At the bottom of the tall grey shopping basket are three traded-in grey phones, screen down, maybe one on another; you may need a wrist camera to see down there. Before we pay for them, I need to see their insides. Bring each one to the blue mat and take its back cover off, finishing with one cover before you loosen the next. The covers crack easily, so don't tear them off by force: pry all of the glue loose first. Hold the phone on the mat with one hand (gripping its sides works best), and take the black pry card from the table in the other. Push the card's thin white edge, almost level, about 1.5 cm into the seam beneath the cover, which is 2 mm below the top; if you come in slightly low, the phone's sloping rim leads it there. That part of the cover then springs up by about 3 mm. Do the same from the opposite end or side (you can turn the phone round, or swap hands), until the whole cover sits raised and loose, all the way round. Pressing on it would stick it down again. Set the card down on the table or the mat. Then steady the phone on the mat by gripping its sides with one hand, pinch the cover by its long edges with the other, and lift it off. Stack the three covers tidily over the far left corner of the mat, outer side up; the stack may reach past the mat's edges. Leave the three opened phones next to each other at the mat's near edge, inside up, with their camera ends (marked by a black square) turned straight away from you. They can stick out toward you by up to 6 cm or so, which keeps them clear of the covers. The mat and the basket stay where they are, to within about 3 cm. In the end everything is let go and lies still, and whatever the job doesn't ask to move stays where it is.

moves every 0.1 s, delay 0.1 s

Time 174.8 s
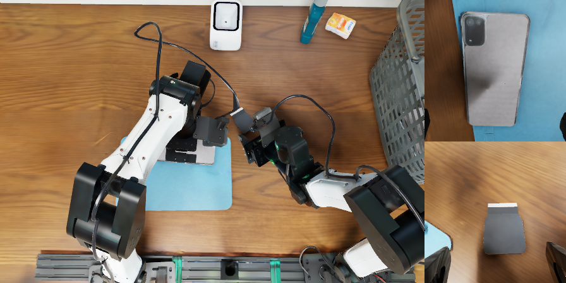C572 R523719329453555569583501555073 L482708317500600498494498400097

R499496501
R499496501
R499497501
R499498500
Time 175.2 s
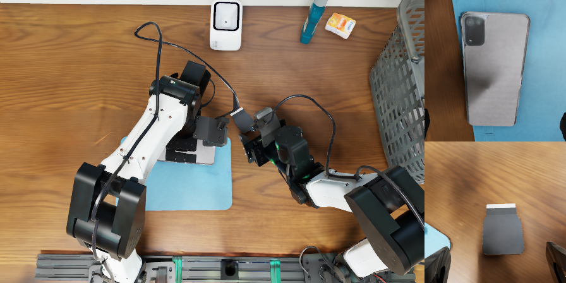C572 R523718330454554570584501555073 L482708317500600498494498400097

hold
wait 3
R497505510 L497514500
R494509520 L495528499
R494516520 L492539495
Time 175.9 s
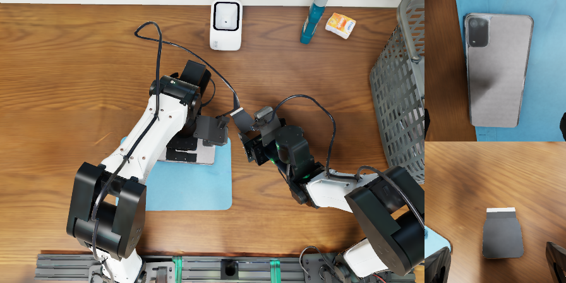C572 R523717330453553571584501555073 L483708318500600499494499400097

R494519514 L488542488495500502500
R495517507 L489532488495501502500
R495518505 L490525490496501502500
R495519505 L491522493497501501500
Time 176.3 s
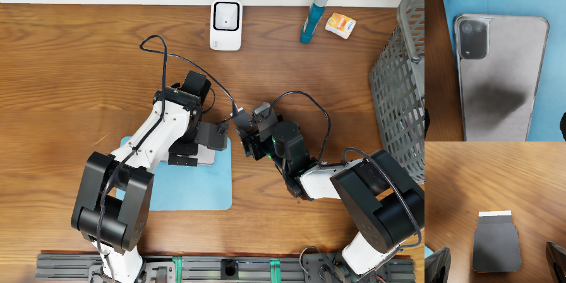C572 R522722334454553571585501553073 L483719318501600500493500400097

R496516504 L491518493497500501500
R497517503 L490518491496500502500
R496515504 L491517492497500501500
R496517503 L492518492497500501500
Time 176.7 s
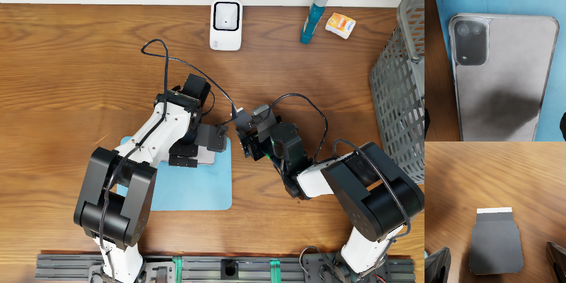C572 R522725335454553572585501553073 L483723318501600500493500400097

R497515502 L491515491497500501500
R496510503 L492514491497500501500
R496508503 L492515492497500501500
R496507503 L492516492497500501500
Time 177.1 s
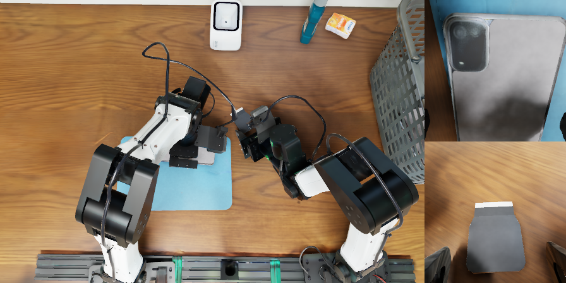C572 R522727335454553571585501553073 L483725319501600501493501400097

R496507503 L491517491497500502500
R496507503 L491513491497500501500
R498506501 L491511491497500501500
R498503500 L492508491497500501500
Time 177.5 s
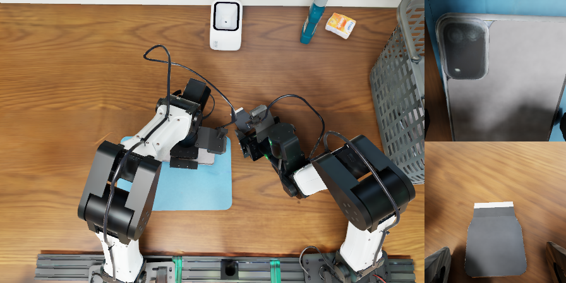C572 R521728336454553571585501553073 L483728319501600500493500400097

R499503499 L492508491497500501500
R499503499 L492508491497500501500
R500502499 L492508491497500501500
R501503498 L493506493
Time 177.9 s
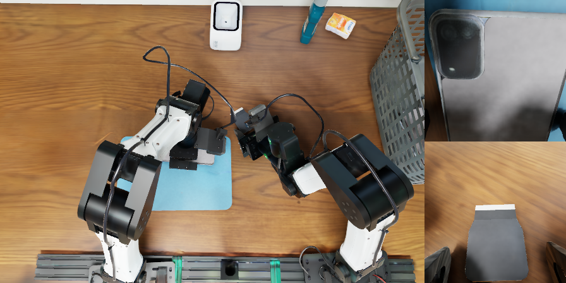C572 R521728336454553571584500554073 L482729318500600500493500400097

R501502498 L495504495
R501503498 L495504495
R501502498 L495504495
R501502498 L495504495
R501502498 L495504495
R500502498 L495504495
R501502498 L495504495
R501502499 L495504495
R501502498 L495504495
R501502498 L495504495
R500502499 L495504495
R501502499 L495504495
R501502499 L495504495
R500502498 L495504495
R500502499 L495504495
R500502499 L495504495
R500502499 L495504495
R500502499 L495504495
R500501499499501500460 L497502497498500501465
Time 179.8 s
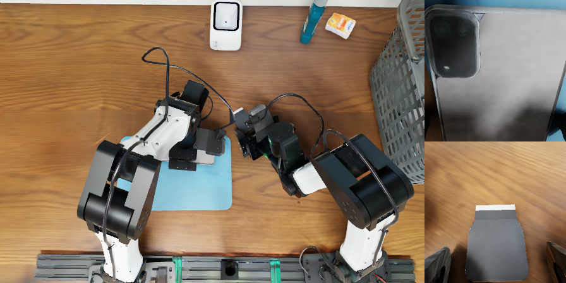C572 R521728336454553571584500555073 L482729318501600499493499400097

R500501499499501499460 L500501498498500501465
R500501499499501499482 L500500500499500501482
R501500500500501500488 L501500501500500501488
R501499500500501500488 L501500501500500501488
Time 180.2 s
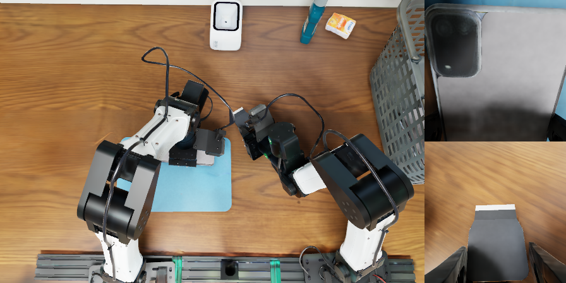C572 R521728336454553571584501554046 L482729317501600499493499400075

R501500499499501499488 L501500501500500501488
R499487502502501501490
R498472506506501503490
R497465502507494503490
R495460498509488502490 L501501501
R493460494510480501490 L501502501
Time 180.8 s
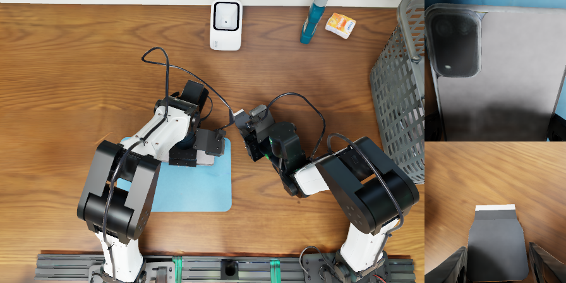C572 R521727335453555569583502556046 L482729317501600499493499400075

R491463492510476499490 L501502501
R491469487509473498490 L500502500
R490470485510471498490 L500502500
R489469485512470498490 L500503500
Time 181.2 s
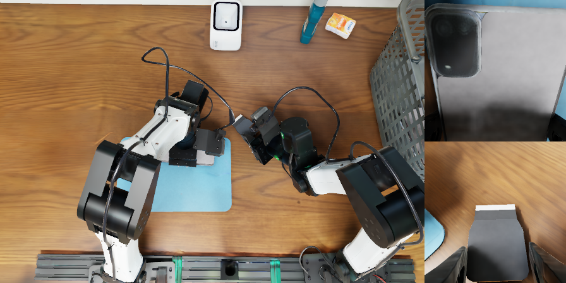C572 R522725330441558556571503571046 L482729317501600499493499400075

R489469486513469498490 L500502500
R488470487513470499490 L500502500
R487469491515471500490 L500503500
R486466501516478502490 L500502500
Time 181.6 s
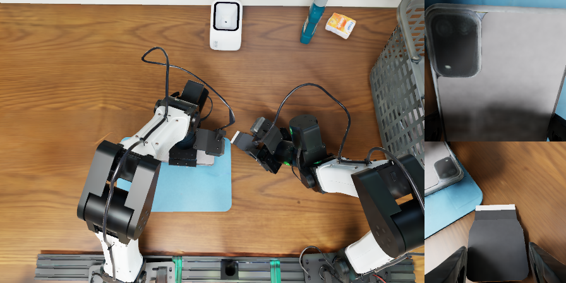C572 R523726321433563539552504585046 L482729317501600499493499400075

R486470506516484503490 L500502500
R488474509514489503490 L500503500
R490479508511491502490 L500503500
R491480510510494502490 L500503500
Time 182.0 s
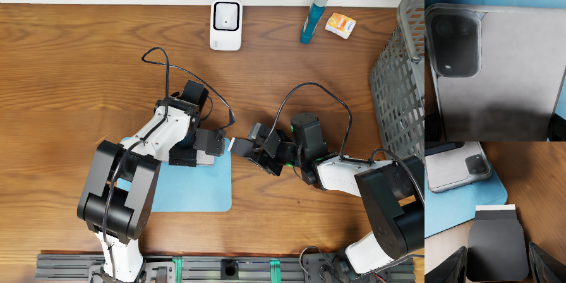C572 R521725317427562528537502593046 L482729317501600499493499400075

R490481511510495502490 L500502499
R490484511508496502490 L500503499
R491487510507496502490 L500502500
R491489509507496501490 L500502500
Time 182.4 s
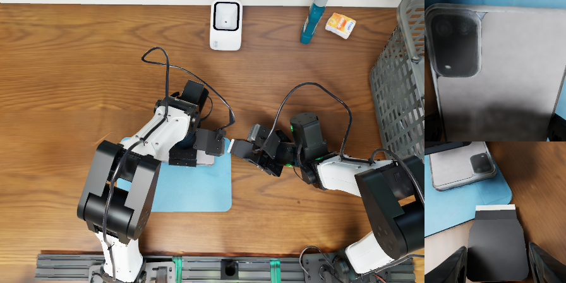C572 R521725316426562526535502594046 L482729317501600499493499400075

R491489509507496501490 L500502500
R491486510508496502490 L500502500
R491485510508496502490 L500502500
R491485510508497502490 L500503500
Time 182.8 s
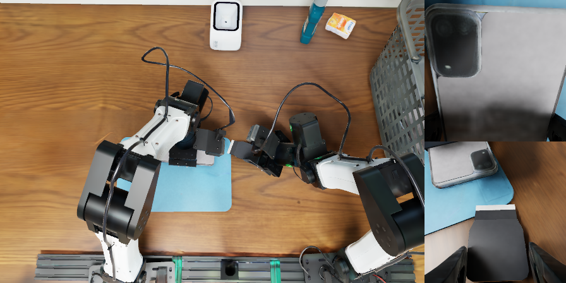C572 R521726316427563525534502594046 L482729317501600499493499400075

R491485510508497502490 L500503500
R491485510507497502490 L501502500
R493486510507497502490 L501502500
R495489507505498501490 L500502500
R497493503504499501490 L500502500
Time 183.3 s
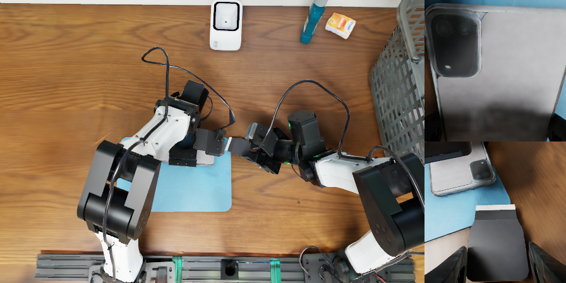C572 R519724317426561526533499595046 L482729317501600499493499400075

R498495502 L500502500
R500496501 L500502500
R501497500 L500502500
R500497500 L500502500
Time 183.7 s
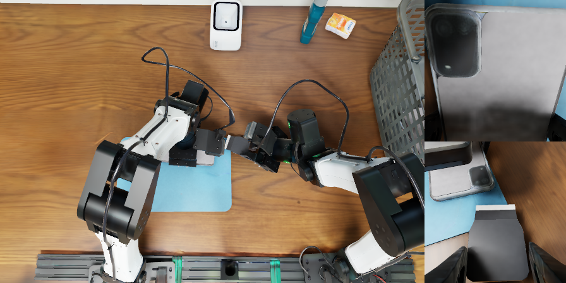C572 R518723318425560527532497595046 L482729317501600499493499400075

R500498500 L501502500
L501502500
L500502500
L500502500
R499502496499499500490 L500502500
R497503494499498499490 L500502500
R495504492498497499490 L500502500
